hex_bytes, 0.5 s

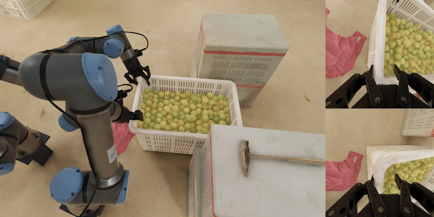R -101 792 709, 39 88 -29, 91 -40 -1, 56. L -125 791 486, 39 87 31, 91 -41 -1, 56. Camera 1073, 0 82 57, 100 0 0

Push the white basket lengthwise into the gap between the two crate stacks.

7FF8428018008008005B380F8577E48008008005BB
